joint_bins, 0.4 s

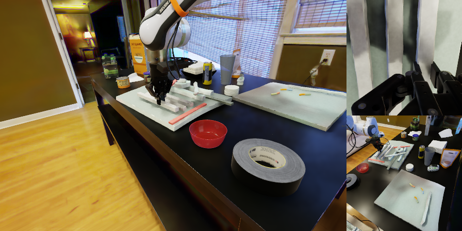R joints 8 64 2 -61 -1 126 5, 761 134 61, 0 3 -100, -8 100 3, 18. Camera 180 503 337, 71 -53 -46, -62 -78 -6

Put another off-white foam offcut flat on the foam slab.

126 128 132 128 124 128 130 89
